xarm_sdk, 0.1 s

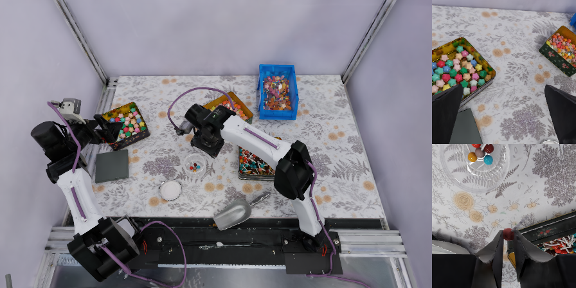R 281 36 124, 14 23 -96, 91 -42 4, 12. L 318 377 268, 93 -29 -21, -23 -94 26, 98. Camera -157 3 960, 50 2 -87, 1 -100 -2
right.set_servo_cartesian([281.2, 35.7, 123.7, 177.9, -15.5, 65.9])
right.set_gripper_position(103)
left.set_servo_cartesian([317.7, 376.9, 268.4, 129.2, -70.5, 35.2])
left.set_gripper_position(845)

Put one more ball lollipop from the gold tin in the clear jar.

right.set_servo_cartesian([281.3, 109.9, 123.8, 180.0, -25.6, 57.1])
right.set_gripper_position(48)
left.set_servo_cartesian([317.7, 376.9, 268.6, 129.3, -70.7, 35.2])
